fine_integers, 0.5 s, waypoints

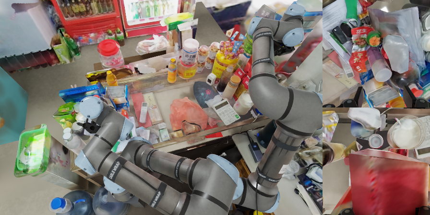R 682 -512 313, 0 0 -100, -38 93 0, 65. L 296 341 295, 44 16 -88, 15 96 25, 61. Camera -151 43 1097, 52 2 -85, 6 -100 1
68226,-51191,31254,6064,-30785,-11,6480,29627,34120,29513,2876,26715,2929,6083

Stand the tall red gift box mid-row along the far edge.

67726,-51539,38799,6062,-30821,48,2483,29623,34120,29533,2885,26714,2934,6080
